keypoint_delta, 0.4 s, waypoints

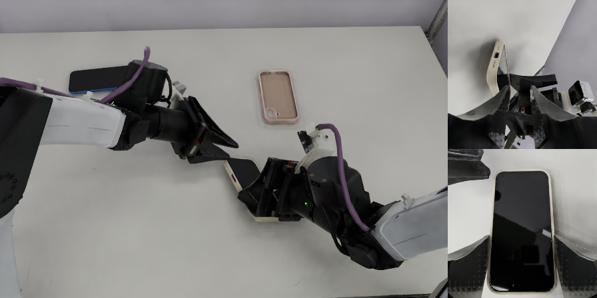R 79 664 374, -54 46 70, 80 53 27, 75. L 15 627 452, 79 55 27, 48 -83 30, 26. Camera 707, 1 81 58, 100 -2 0

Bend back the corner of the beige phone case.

R500500500511507504490493497 L498511496497505498500497500
